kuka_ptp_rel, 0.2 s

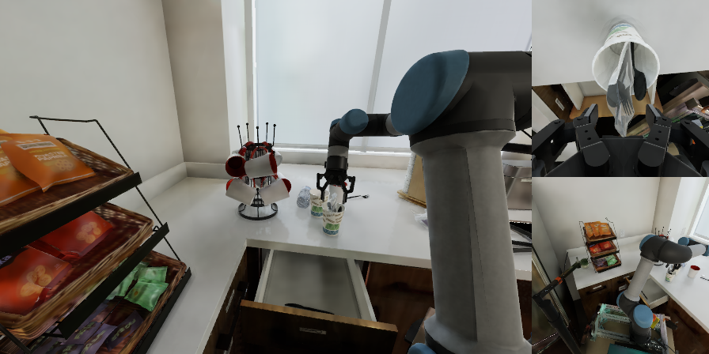R joints -227 -64 77 -74 -81 16, 494 -272 160, -22 45 -87, -90 -43 0, 62. Camera 203 411 504, 64 -69 -34, -74 -68 0

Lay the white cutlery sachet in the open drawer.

PTP_REL {A1 -0.01, A2 -0.01, A3 -0.08, A4 0.05, A5 0.01, A6 0.03}
GRIP(22.2)
